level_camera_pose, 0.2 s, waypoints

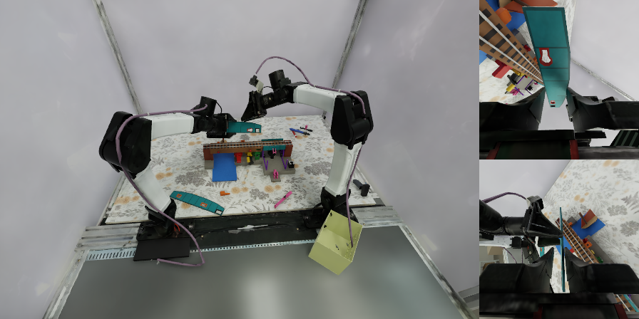R 21 459 749, -89 43 18, 41 54 73, 23. L -31 503 742, 41 58 71, 2 -78 62, 49. Camera 707, 0 69 73, 100 0 0
R505615437411543518541554573023 L492626436541558571502422562049

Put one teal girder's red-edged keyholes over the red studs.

R505617438413545519543554572023 L493624436543555571501420561006
